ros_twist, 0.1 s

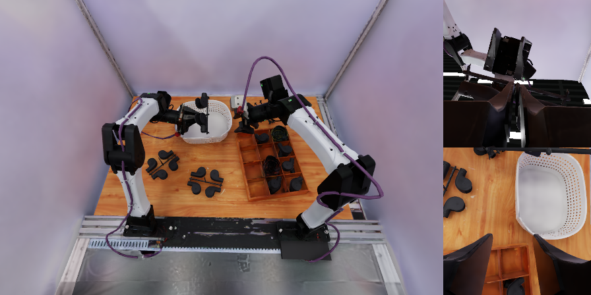R 344 -35 261, 10 84 -53, 95 8 31, 50. L 378 101 258, -8 -98 -18, 99 -10 9, 4. Camera -110 -2 853, 51 3 -86, 2 -100 -2

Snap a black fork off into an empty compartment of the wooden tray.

right_twist: {linear: {x: -0.058, y: 0.144, z: 0.130}, angular: {x: 0.66, y: 0.03, z: 0.22}}
right_gripper: {position: 0.050}
left_twist: {linear: {x: 0.000, y: 0.000, z: 0.000}, angular: {x: 0.00, y: 0.00, z: 0.00}}
left_gripper: {position: 0.000}
